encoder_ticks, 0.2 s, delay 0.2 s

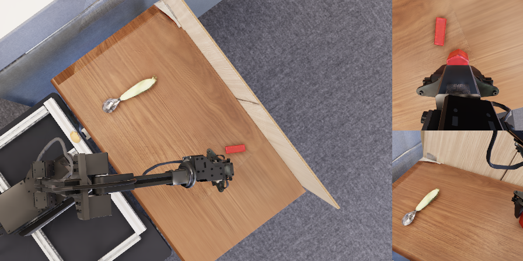R joints -28 30 9 -1 50 -11, 317 -177 40, 1 -1 -100, -28 -96 1, 38. Camera 294 -129 1064, 4 5 -100, 84 -55 0
1724,2392,2150,2037,2615,1927,38

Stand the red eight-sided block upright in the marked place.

1750,2347,2146,2039,2670,1966,0
